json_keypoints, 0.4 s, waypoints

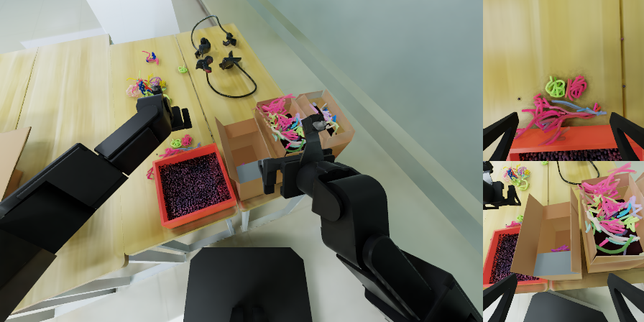R 415 -62 274, 70 34 -63, 29 -94 -18, 100. L 630 268 123, 36 11 -93, 29 -96 0, 98. Base. Camera 219 26 623, 49 0 -87, 0 -100 0
{"right": {"points": [331.0, -102.6, 349.6, 397.9, -6.1, 284.9, 432.1, -118.5, 263.1]}, "left": {"points": [586.9, 254.9, 234.4, 647.2, 211.8, 123.1, 613.0, 325.1, 123.6]}, "base": [0.0, 0.0, 0.000]}

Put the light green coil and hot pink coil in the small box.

{"right": {"points": [331.1, -102.6, 349.7, 397.9, -6.1, 284.9, 432.1, -118.5, 263.0]}, "left": {"points": [625.9, 252.6, 184.0, 669.9, 201.3, 68.1, 638.1, 317.0, 66.9]}}
